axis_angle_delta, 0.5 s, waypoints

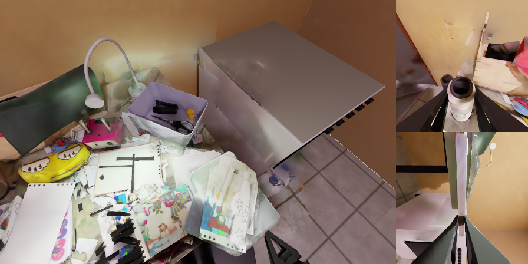R 189 -181 18, 87 50 -4, 4 2 100, 12. L 325 666 136, 61 74 -27, 77 -64 -2, 43. Base. Camera 218 24 565, 50 -1 -86, -1 -100 1

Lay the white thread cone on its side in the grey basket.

right position: 0.0 0.0 0.0; rotation: 0.26 -0.32 0.91 0.1; gripper: 0.0
left position: 0.4 -7.6 3.6; rotation: -0.42 0.84 -0.35 9.7; gripper: 3.6
